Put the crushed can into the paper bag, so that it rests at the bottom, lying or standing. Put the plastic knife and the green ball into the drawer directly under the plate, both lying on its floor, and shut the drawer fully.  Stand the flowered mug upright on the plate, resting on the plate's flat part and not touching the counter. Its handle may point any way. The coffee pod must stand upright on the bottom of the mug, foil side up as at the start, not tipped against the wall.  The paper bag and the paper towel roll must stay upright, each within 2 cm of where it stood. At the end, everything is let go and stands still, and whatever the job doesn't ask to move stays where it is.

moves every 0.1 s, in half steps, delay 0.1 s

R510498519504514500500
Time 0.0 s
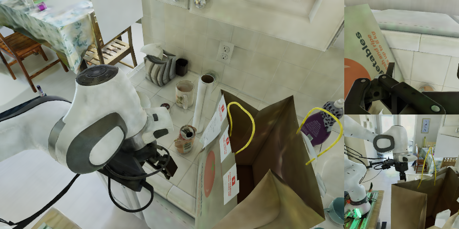C550 R489641319524597499416521549087e401558227

R519498538506530499500
R536494571512552501495
R553492598516568501495
R564490617518580502493
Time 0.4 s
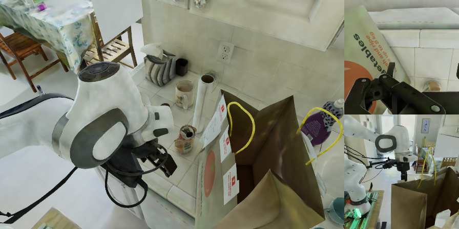C550 R490641324525597499424520562084e403556231

R571494626518586504500
R574494632519590506494
R574494636521590506500
R572494632521588506494
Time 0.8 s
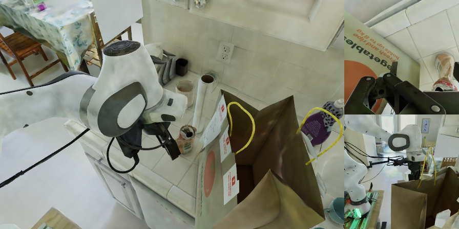C550 R498640339524597498456513589077e411551246

R569494628521584506500
R560494609516570505500
R550494590514558505500
R533494559508538503500
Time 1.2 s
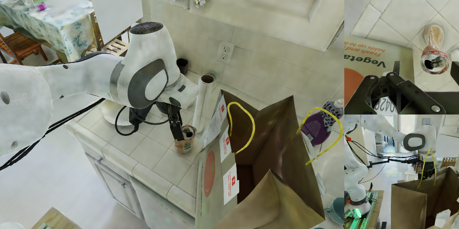C550 R506640355523597498494503600073e422549260

R523492534504522504500
R513490515500512502500
R508488505500508502500
R504488502
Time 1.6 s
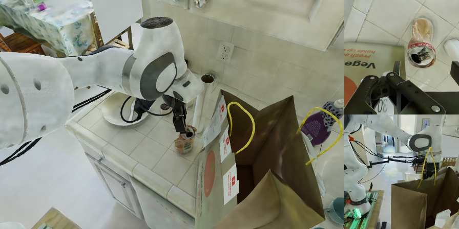C550 R509640361521598499505500600073e427549265

R504490502
R502492502
R502496502
hold
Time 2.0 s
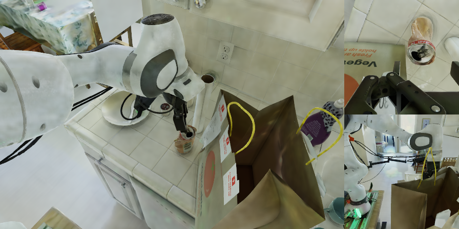C550 R510639361521598499507500600073e427549266

hold
hold
hold
hold
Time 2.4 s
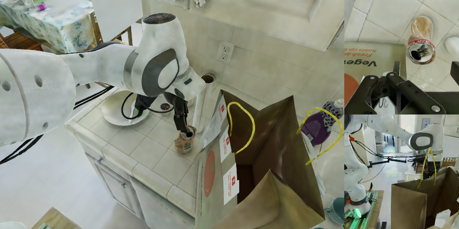C550 R510639361521598498507500600073e427549266

hold
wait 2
R504520498500490496500
R510542497499482494500
R516560495499478492500
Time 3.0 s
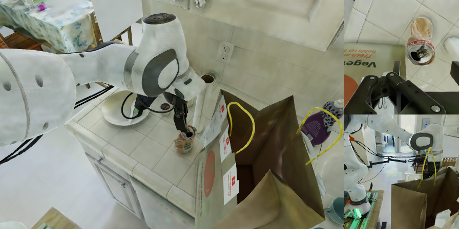C550 R510639361520598498507500600073e428549266

R519572492499478492500
R521570490499482492500
R523564490499484492500
R521552490499488492500
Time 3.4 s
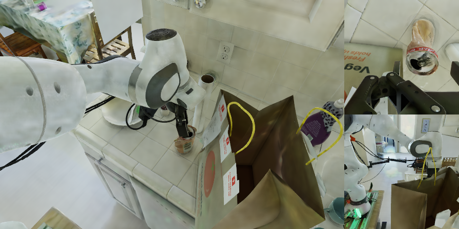C550 R511648361521598500500500600073e430550268

R521546490499490492500
R517530490499490492500
R513518491499492492500
R511510491499492492500
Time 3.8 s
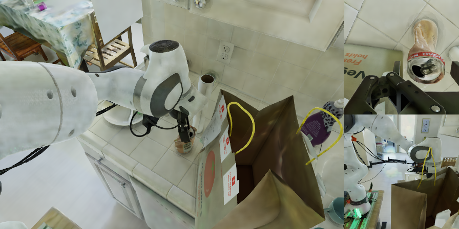C550 R512654361521598500499500600073e432550270

R509506491499492492500
R509506491499492492500
R509506491499492492500
R507504491499494494460
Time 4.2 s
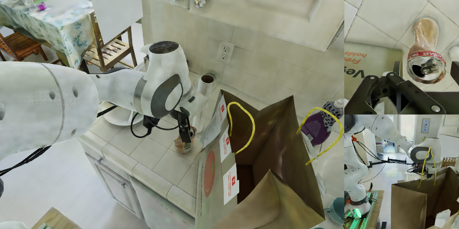C550 R513655361522597500498500600073e432550270

R503502494500496496460
R500498496500498498460
R496496498500498500460
R494496499500498500460
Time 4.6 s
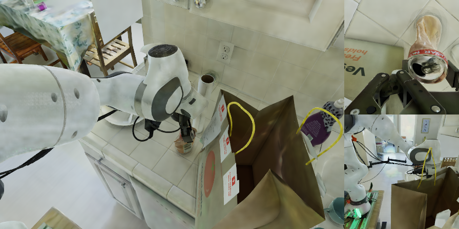C550 R514656360524597500496501600053e432550270

R494496499500500500460
R496496500500500500460
hold
hold
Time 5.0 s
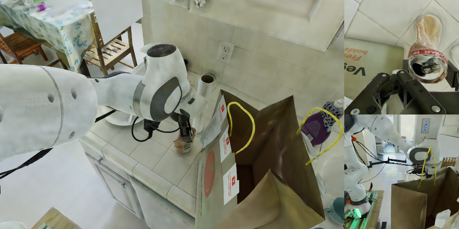C550 R514655360525597501495501600052e432550269

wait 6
R496470496
R492440495
R472394482500504500490
R453356472
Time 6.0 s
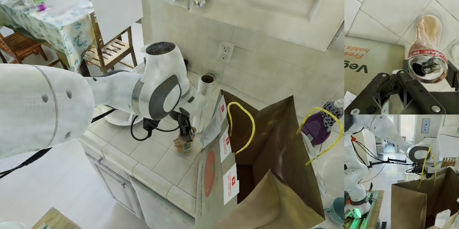C550 R513652359525597500495501600052e430550267

R441332465502504500490
R434322460
R447318463502504502490
R459320465
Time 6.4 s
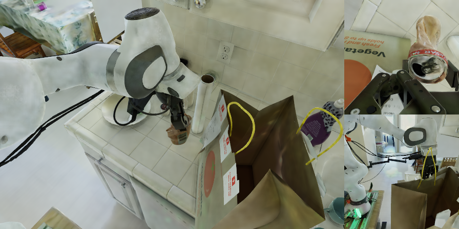C550 R507629354527596499498501600052e419549258

R478322476502504504490
R493324485502504504490
R505324492
R512324499500502504490
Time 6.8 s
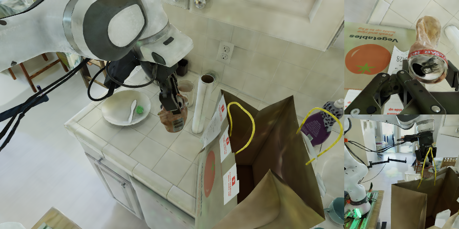C550 R502602348529596499501501600052e412550252

R520324502
R527326506498504504490
R550336496498504504490
R573344486498504504490
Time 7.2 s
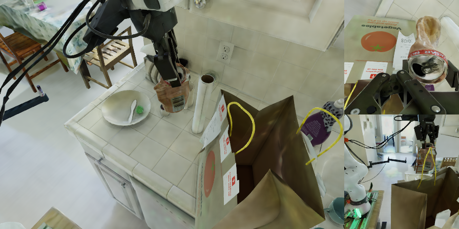C550 R502575345529596500503499600052e415549254

R611380460496504502490
R639414440
R658456422496504502490
R665482413
